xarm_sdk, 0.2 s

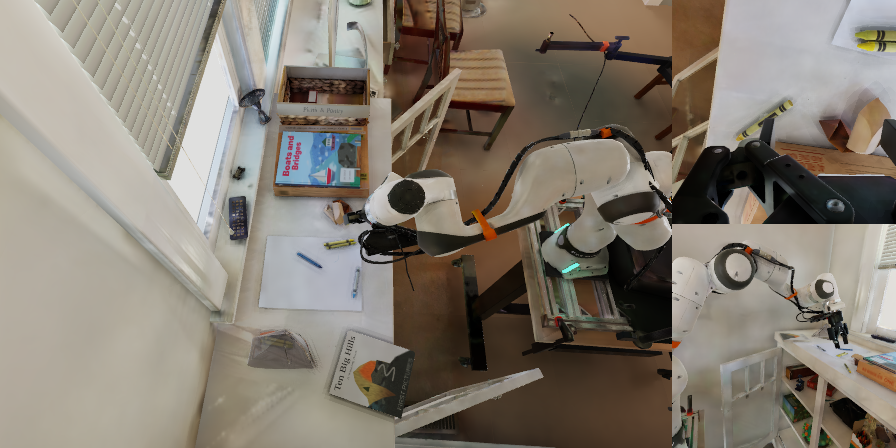R 721 83 80, 19 -34 -92, 94 34 7, 79. Camera 763 595 1024, 4 -46 -89, -100 -9 1
arm.set_servo_cartesian([721.1, 83.0, 79.6, 175.7, 22.6, 108.4])
arm.set_gripper_position(765)

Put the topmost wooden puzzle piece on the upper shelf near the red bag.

arm.set_servo_cartesian([773.9, 82.5, 84.0, 173.4, 28.9, 101.9])
arm.set_gripper_position(759)
